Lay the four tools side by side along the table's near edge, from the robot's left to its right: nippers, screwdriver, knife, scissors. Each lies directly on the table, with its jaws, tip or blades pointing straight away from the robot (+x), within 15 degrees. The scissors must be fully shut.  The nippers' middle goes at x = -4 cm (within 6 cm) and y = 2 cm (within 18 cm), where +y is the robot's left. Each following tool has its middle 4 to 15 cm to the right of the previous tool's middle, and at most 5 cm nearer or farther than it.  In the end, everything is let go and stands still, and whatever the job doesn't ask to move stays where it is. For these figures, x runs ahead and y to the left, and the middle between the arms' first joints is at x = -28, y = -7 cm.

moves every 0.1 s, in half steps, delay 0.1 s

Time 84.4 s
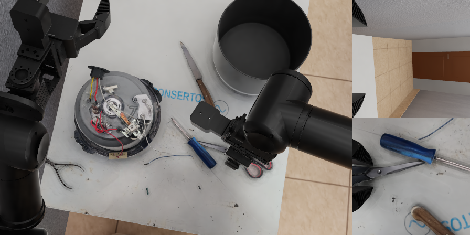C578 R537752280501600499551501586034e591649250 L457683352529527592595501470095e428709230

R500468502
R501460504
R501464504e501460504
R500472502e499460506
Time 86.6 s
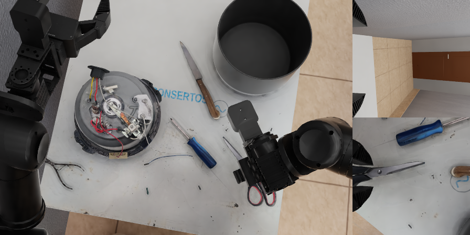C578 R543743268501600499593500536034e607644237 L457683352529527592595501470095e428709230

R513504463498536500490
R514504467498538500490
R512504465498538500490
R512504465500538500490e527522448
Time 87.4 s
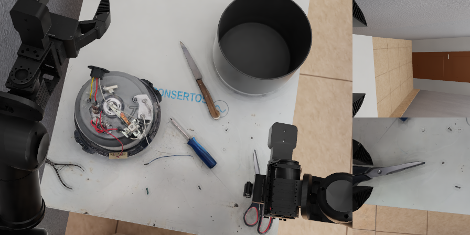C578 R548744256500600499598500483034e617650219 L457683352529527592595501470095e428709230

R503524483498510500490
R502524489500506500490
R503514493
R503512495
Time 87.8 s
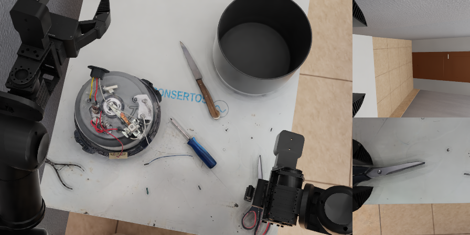C578 R549748254499600500597501475034e618652217 L457683352529527592595501470095e428709230

R502514500
R502516498
R502516498
R504512497
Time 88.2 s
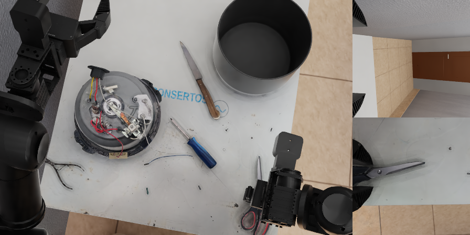C578 R549750254499600500597501475034e618653217 L457683352529527592595501470095e428709230

R504510499
R502508500
R502506498498502498518
R502504498498502500518
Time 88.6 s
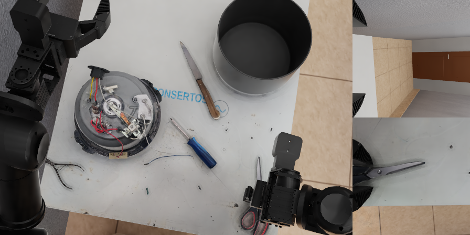C578 R549752254499600499597501474034e617653218 L457683352529527592595501470095e428709230

R502502500500500500515
R504502499500500498507
R504502499
hold
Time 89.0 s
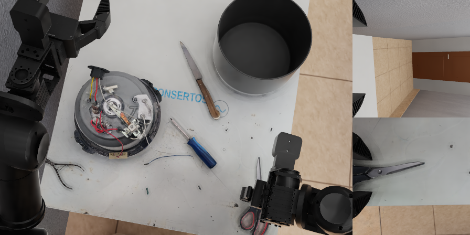C578 R549752254499600499597500474050e617653218 L457683352529527592595501470095e428709230

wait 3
R502490498
R502480498
R495462505500496502500
R490450512502492502500
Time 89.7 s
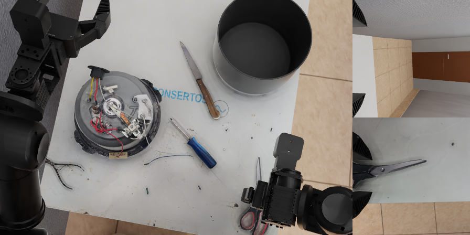C578 R550750253500600498597500474050e617652217 L457683352529527592595501470095e428709230

R480456522504482501500
R470468526505474503500
R464484536504468501493
R461494540504464501493
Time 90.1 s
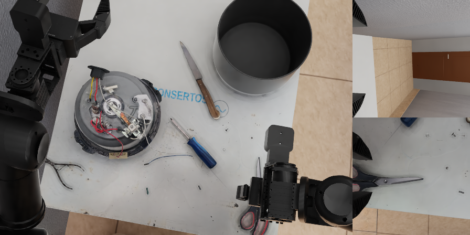C578 R545743256499600499599501489050e616650221 L457683352529527592595501470095e428709230

R457498541505462503495
R459500543506462501500
R461500542506460501500
R459500541504460501500e459508549
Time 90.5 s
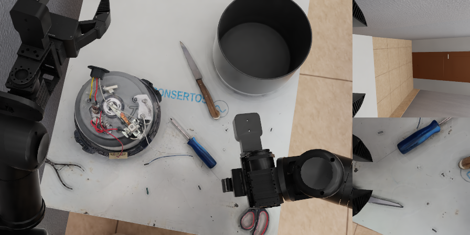C578 R536743263497600501598503518045e609650233 L457683352529527592595501470095e428709230

R461500542504462499500e456510547
R457502539504464501500
R460500536506466501500
R468498533506470501500
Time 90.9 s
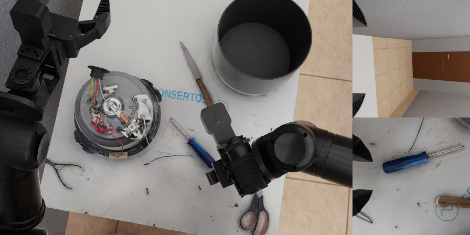C578 R528744270496600503589502545045e600651243 L457683352529527592595501470095e428709230

R475498527504476501500
R487498517502488500500
R489496514502490500500
R489498514502488500500
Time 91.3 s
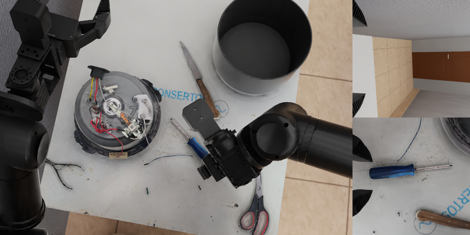C578 R523744274495600504582502558045e594650248 L457683352529527592595501470095e428709230

R487498515502490500500
R488498512502490500500
R488496512502490500500
R494496511502494502500
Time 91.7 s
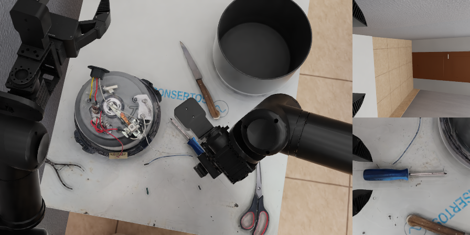C578 R521744276495600504577501564045e591650250 L457683352529527592595501470095e428709230

R494498511502494502500
R492498510502492500500
R491498508502494500500
R497496507
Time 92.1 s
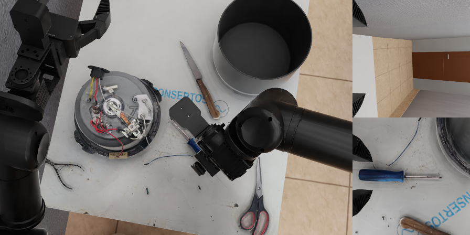C578 R519744277495600505574501568045e589650252 L457683352529527592595501470095e428709230

R501496504
R498496502
R498498502
R501498504
R500498502
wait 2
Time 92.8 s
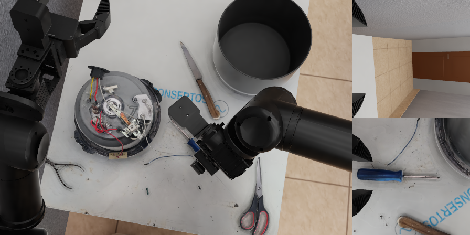C578 R519744278495600505573500568045e589650252 L457683352529527592595501470095e428709230

hold
R500504500
R498508500
R497516496500504500500
R497524496500506500500
R499528494
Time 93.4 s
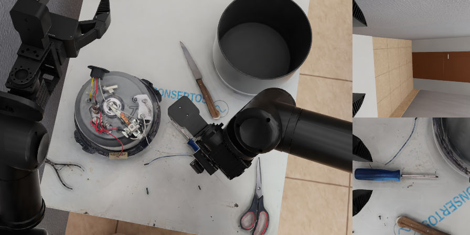C578 R519745278495600506574500567045e589651252 L457683352529527592595501470095e428709230

R499528496498504500500
R499524496
R502520498
R499514496
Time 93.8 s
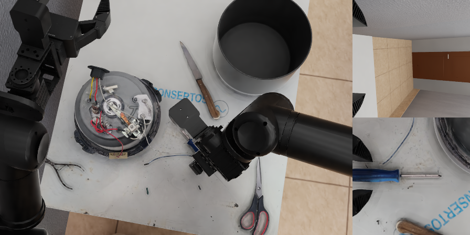C578 R519750278495600506576500565045e588653251 L457683352529527592595501470095e428709230

R499510496
R500506498500500498460
R500504498500500498460
R500504498500500500466
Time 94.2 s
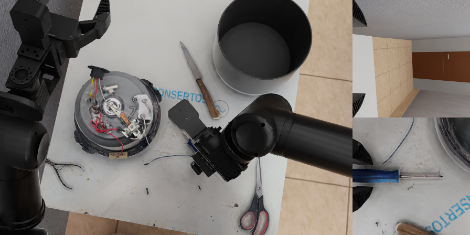C578 R518751278495600506576500565027e588654251 L457683352529527592595501470095e428709230

R502504500500500500480
R502504500500500500480
R502504498500500500480
R502496498
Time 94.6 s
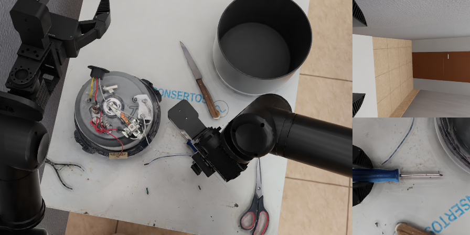C578 R518751278495600506576500565021e588654251 L457683352529527592595501470095e428709230

R502488500
R500474500
R498462502
R498466502
R498474502
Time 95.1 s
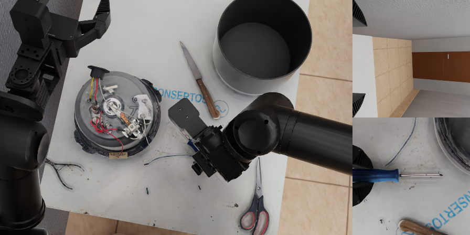C578 R519747277495600506576500565021e589652251 L457683352529527592595501470095e428709230

R500486500
R498492502
R500496502
R498496502
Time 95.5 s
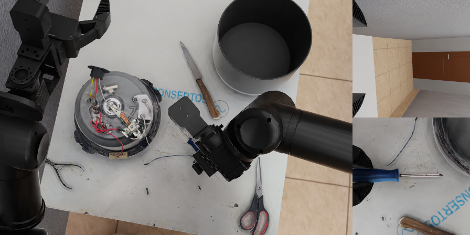C578 R519744277495600506576500565021e589650251 L457683352529527592595501470095e428709230

R498496502
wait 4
R499500494498504500490
R496500489498508500490
R493500475500518500490
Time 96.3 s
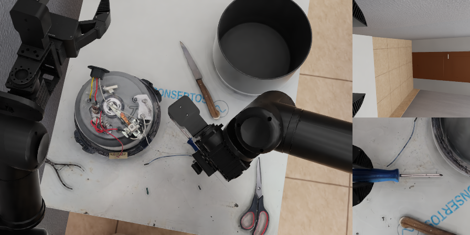C578 R518744277495600506577500564021e590650251 L457683352529527592595501470095e428709230

R492502461500524500490
R490504447498530500490
R485502442496536501490
R484504438496536501490
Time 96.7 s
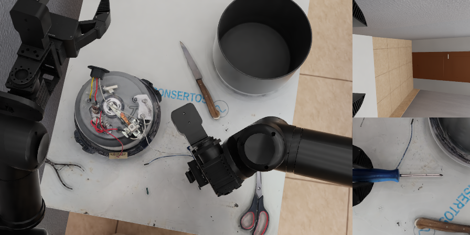C578 R516743270496600507589500546021e593654248 L457683352529527592595501470095e428709230

R484504440498536500490
R484504438498536500490
R482504438498534500490
R482504438498536500490
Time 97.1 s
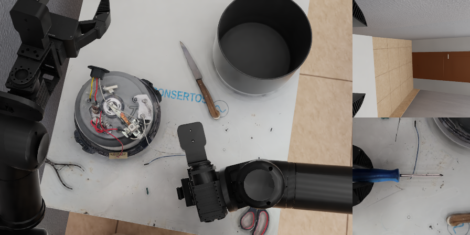C578 R513743260499600507598500520021e595661243 L457683352529527592595501470095e428709230

R482504438498536502490
R485506442498534502490e491526494
R488510447498528500490e485516505
R493506465498516500490
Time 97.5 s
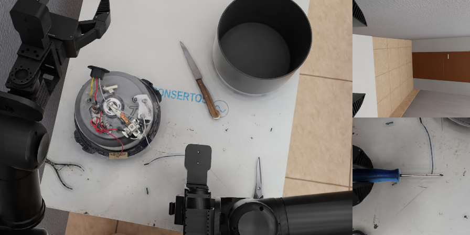C578 R510744250500600508600500493021e594668241 L457683352529527592595501470095e428709230

R495514474498510500490
R497520482500510500490e484500513
R496522480498508500490e481492520
R500510492
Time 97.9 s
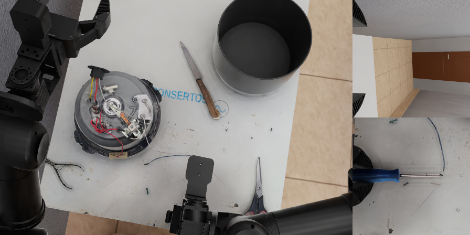C578 R509747245500600507599501484021e592670242 L457683352529527592595501470095e428709230

R501510494
R500512498
R502516498e486484521
R502516498e482478524
